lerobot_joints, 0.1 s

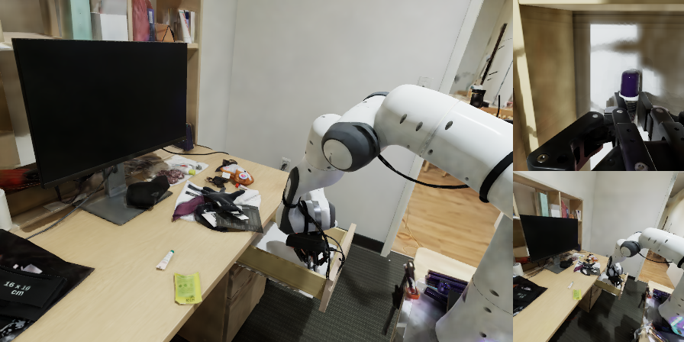R joints -8 76 -22 -95 40 154 31, 420 -316 -191, -20 -3 -98, 97 10 -20, 17. Camera 183 597 597, 45 -79 -42, -83 -54 12
{"j1.pos": -7.8, "j2.pos": 76.2, "j3.pos": -21.8, "j4.pos": -95.5, "j5.pos": 40.1, "j6.pos": 153.7, "j7.pos": 30.5, "grip.pos": 19}

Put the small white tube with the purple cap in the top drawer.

{"j1.pos": -7.8, "j2.pos": 76.2, "j3.pos": -21.8, "j4.pos": -95.5, "j5.pos": 40.1, "j6.pos": 153.7, "j7.pos": 30.5, "grip.pos": 4}
